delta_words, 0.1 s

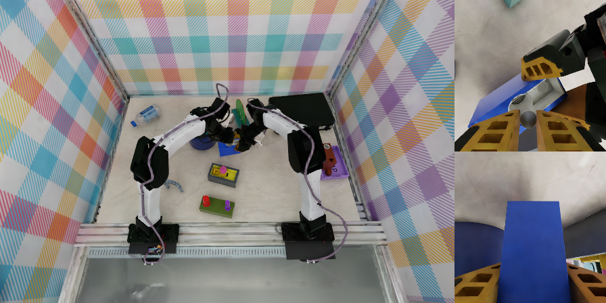R 26 880 545, -63 76 -13, 18 -1 -98, 40. L -6 835 541, 39 90 19, 88 -30 -36, 13. Camera 967, -1 87 50, 100 1 0

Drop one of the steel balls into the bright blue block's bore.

R right 0 close 40 L left 1 down 12 near 3 tipnear 1 cw 1 close 13
